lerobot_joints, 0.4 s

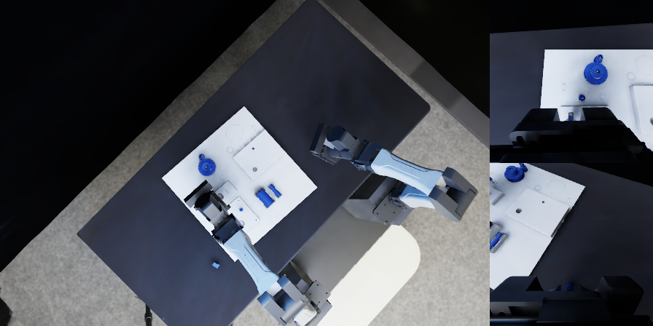R joints 6 83 41 -15 -8 -11, 303 -202 34, 52 19 -83, 34 -94 0, 36. L joints -8 117 82 -24 0 -1, 462 187 39, 53 -7 -85, -12 -99 0, 8. Camera 402 99 1428, 5 -6 -100, -75 -66 0
{"right_j1.pos": 6.3, "right_j2.pos": 82.8, "right_j3.pos": 40.7, "right_j4.pos": -14.7, "right_j5.pos": -7.7, "right_j6.pos": -11.4, "right_grip.pos": 49, "left_j1.pos": -7.5, "left_j2.pos": 116.6, "left_j3.pos": 82.3, "left_j4.pos": -23.8, "left_j5.pos": -0.1, "left_j6.pos": -0.8, "left_grip.pos": 11}

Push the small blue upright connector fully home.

{"right_j1.pos": 6.3, "right_j2.pos": 82.8, "right_j3.pos": 40.7, "right_j4.pos": -14.7, "right_j5.pos": -7.7, "right_j6.pos": -11.4, "right_grip.pos": 49, "left_j1.pos": -7.5, "left_j2.pos": 117.6, "left_j3.pos": 82.1, "left_j4.pos": -22.5, "left_j5.pos": -0.1, "left_j6.pos": -0.7, "left_grip.pos": 10}
